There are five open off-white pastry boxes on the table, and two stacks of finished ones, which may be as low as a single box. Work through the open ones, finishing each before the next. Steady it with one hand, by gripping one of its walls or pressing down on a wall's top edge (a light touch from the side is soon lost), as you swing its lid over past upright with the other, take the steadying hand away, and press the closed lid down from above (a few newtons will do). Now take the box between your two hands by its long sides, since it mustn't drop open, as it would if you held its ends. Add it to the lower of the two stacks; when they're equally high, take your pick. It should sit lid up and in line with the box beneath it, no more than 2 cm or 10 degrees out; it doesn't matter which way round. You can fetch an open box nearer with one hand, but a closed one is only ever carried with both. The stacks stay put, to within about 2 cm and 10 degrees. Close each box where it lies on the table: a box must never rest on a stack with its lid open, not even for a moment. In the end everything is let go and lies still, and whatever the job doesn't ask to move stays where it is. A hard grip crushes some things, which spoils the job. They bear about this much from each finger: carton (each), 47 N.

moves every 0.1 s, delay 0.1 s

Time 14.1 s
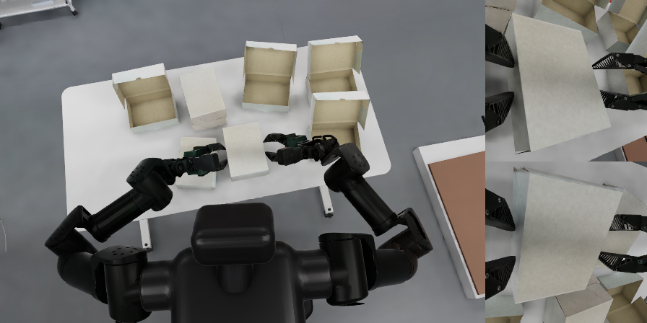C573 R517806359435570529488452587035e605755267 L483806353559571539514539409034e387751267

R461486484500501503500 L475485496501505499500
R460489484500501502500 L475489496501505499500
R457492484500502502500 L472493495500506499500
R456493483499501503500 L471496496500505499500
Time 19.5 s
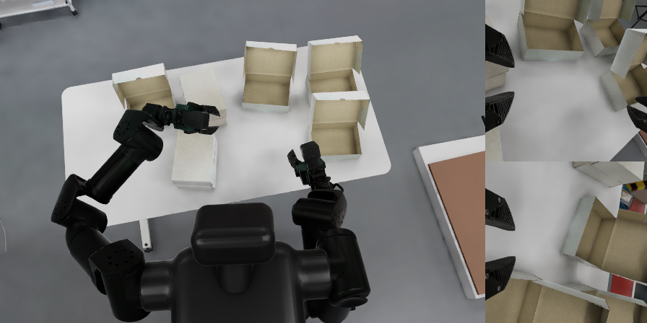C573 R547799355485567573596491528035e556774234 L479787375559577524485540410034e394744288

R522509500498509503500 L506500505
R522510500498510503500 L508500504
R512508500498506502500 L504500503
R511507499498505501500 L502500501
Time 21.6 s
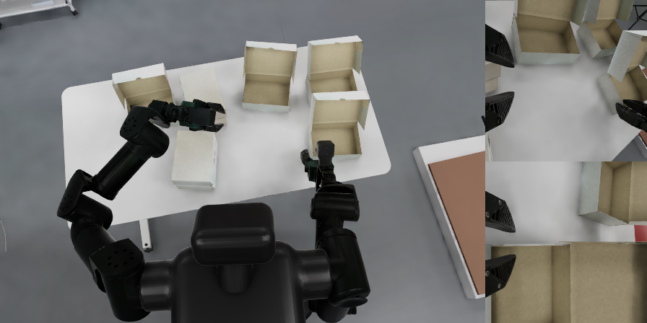C573 R562817360497570572600501504026e559775236 L484787378559577524484540410034e398744291

R500505502500500500479
R499501501500500500489
Re508499501
R497499499500498500500e516498500
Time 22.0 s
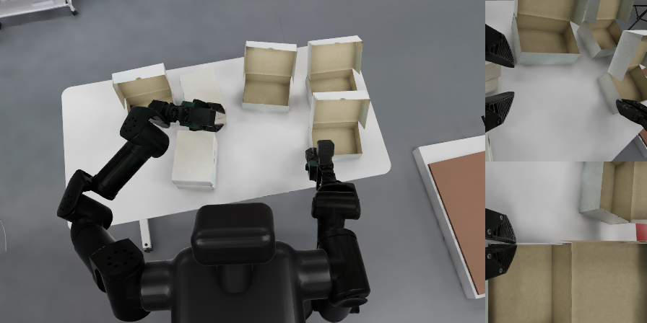C573 R562819361497569572600500504002e561775236 L484787378559577524484540410034e398744291

R496499497500496500500
R491495493500491500499
R485491491500487500499
R483491488500484499499e542488497
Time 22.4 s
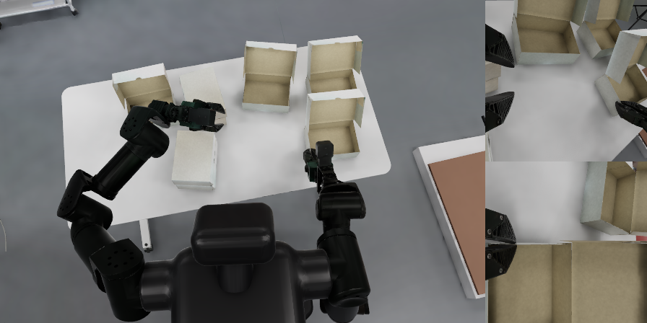C573 R560818360492570571599501510002e567774235 L484787378559577524484540410034e398744291

R479492486500481499499e547484498
R483494486500480498499
R480496486500480500499
R480499487500480500499
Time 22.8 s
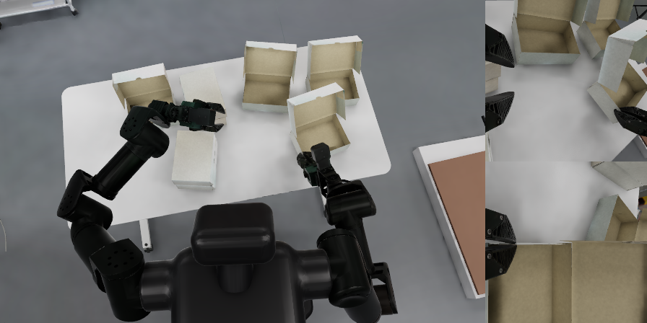C573 R551814355472569566592501538002e585767234 L484787378559577524484540410034e398744291

R481502487500480499499
R481503488500480499499
R482503488500481499499
R483502490500481499499
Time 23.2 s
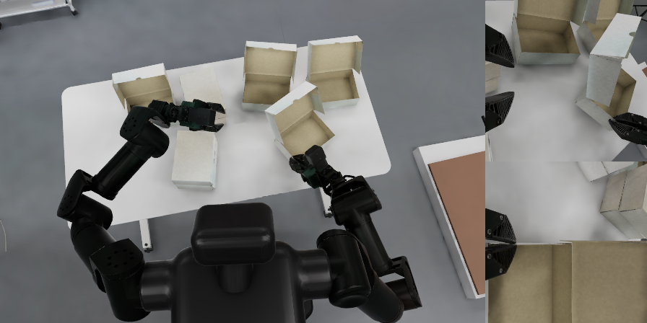C573 R542814350454569556577501563002e597761237 L484787378559577524484540410034e398744291

R483501493500480499499
R485502495500480499499
R486502496500481499499
R493502499500489499499
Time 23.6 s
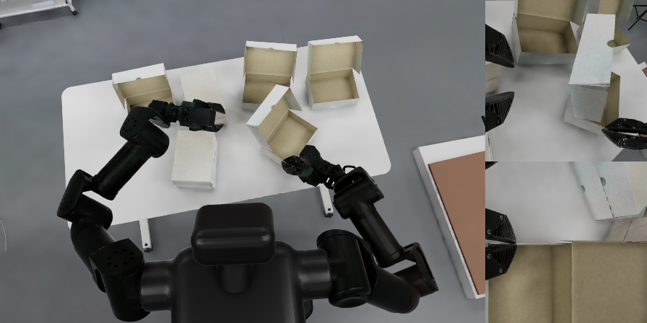C573 R534814347440569540556501583002e606755245 L484787378559577524484540410034e398744291

R494503501500489499499
R492505499500485500499
R496504501501489500499
R498506502500491499499
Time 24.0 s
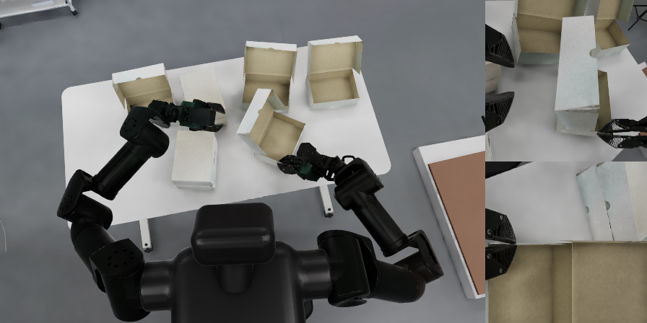C573 R531815347434569529541501591002e609753253 L484787378559577524484540410034e398744291

R497507501500489499499
R498507503501488500499
R499506502500492500499
R500506503500493499499
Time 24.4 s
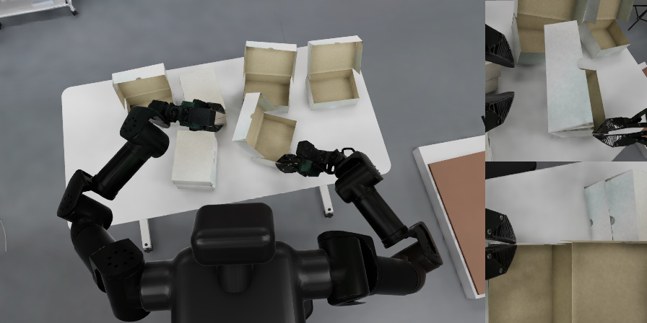C573 R530817347430569520527500596002e609752258 L484787378559577524484540410034e398744291

R498505502500491500499
R499503503500495500499
R500501502
hold
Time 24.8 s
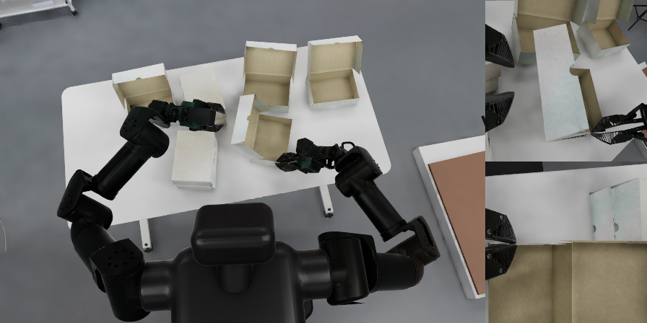C573 R530819348429569513518500598002e608752262 L484787378559577524484540410034e398744291

hold
L512509500
L523518499500501500500
L525520496
L527509496
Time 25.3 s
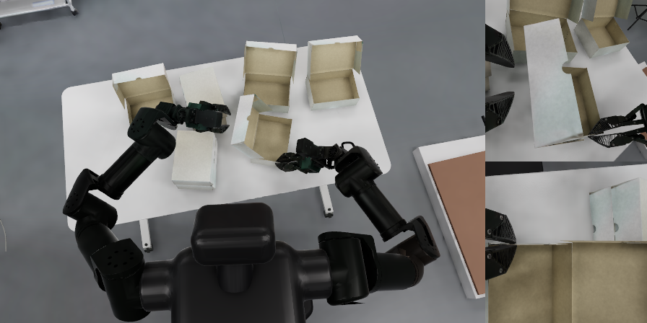C573 R530819348429569513518500598002e608752262 L488790378559577525484541410034e400746292

L532498495
L534493495
L534493495
L535494495
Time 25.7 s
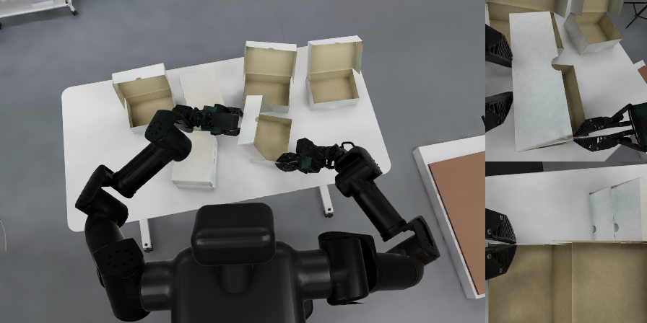C573 R530819348429569513518500598002e608752262 L499791376559577524484540410034e407748295

L536493494
L532496495
L529500495
R500500500500500500514 L522503496
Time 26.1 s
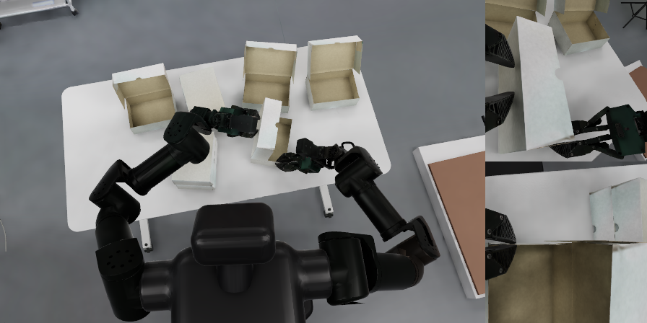C573 R530819348429569513518500598002e608752262 L514789373559577524484540410034e416749298

R501500500500500500507 L516504497
R505495500500500500512 L509504500
R509490499500500500508 L506503500
R518481499500500500511 L504503500
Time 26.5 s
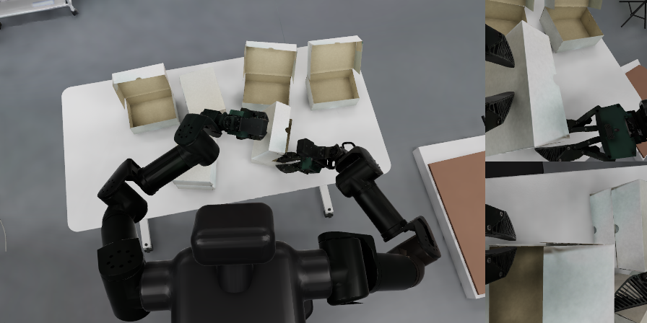C573 R531818347429569513518501598011e609751262 L520791372559577524483540410034e420750300

R524475498500500500507 L505504500
R525476500 L505504499
R525478501503500499500 L509513498
R528477501505500498500 L513522498
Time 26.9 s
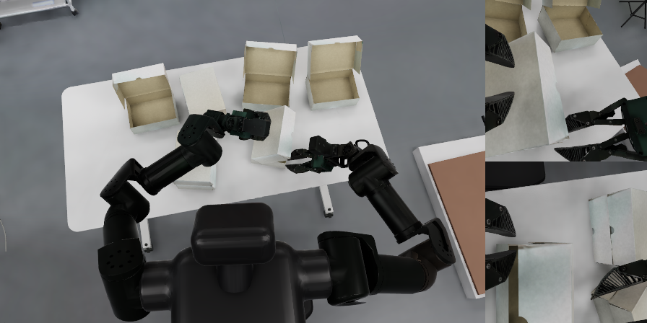C573 R539809346429570513518500598019e615745259 L522792372559577524484541410034e422751300

R522483501504500499500 L510520496e505501501
R515496507508501497507 L508522497e504501500
R512506510511501496507 L506526500
R507504506507500498505 L505521498
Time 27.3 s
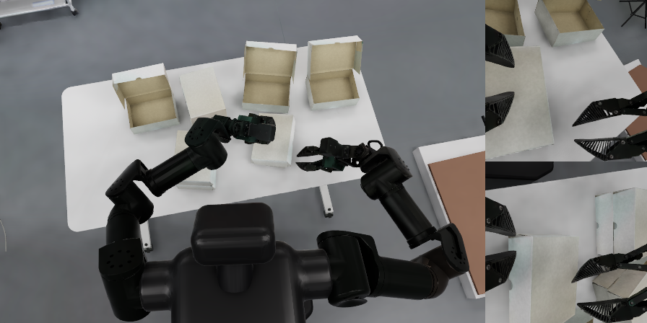C573 R547805347432571520518490598022e618740255 L526800371559577524484541410034e424752299

R507508508508501497506 L503519497
R508510513512502496505 L502518500
R506511509510501497500 L500520498
R504507505506501498500 L500512499
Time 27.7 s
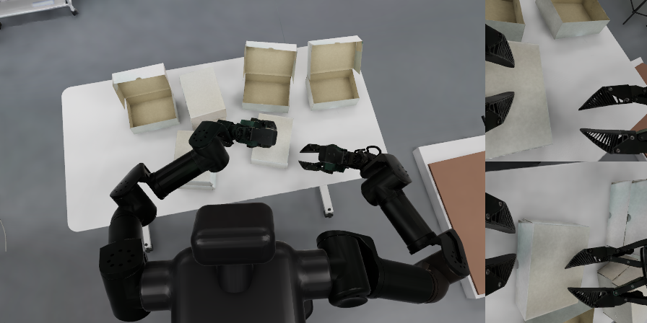C573 R550809351437571531518475595029e618740252 L528808371559577524484541410034e426754298

R503506505505501498505 L500507499
R503505505506500498505 L500505500e497496503
R502505505505500499500 L500506499e497496503
R503506504504501499500 L497506501
